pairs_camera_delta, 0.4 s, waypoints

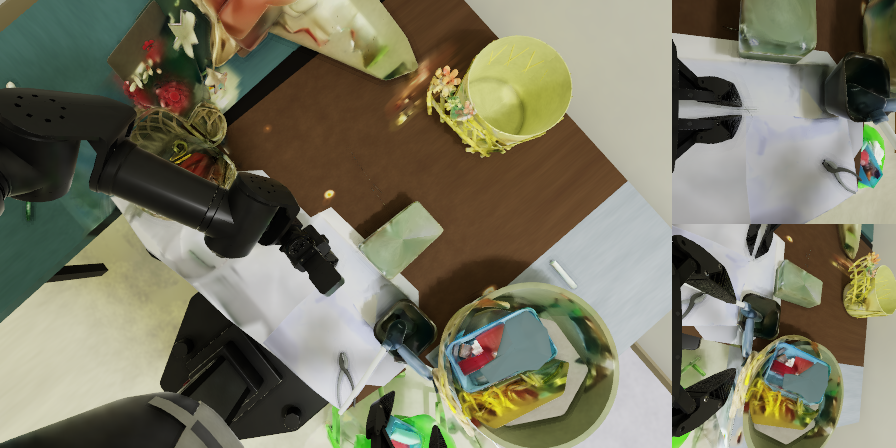R 142 328 621, 34 -40 85, 78 63 -2, 92. L -18 108 821, 31 42 86, -76 65 -4, 10. Camera 840, 0 -7 -100

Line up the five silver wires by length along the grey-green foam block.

L: position x=+0 y=+1 z=+1 rotation rx=+0.1 ry=-0.1 rz=+0.1 grip=-10
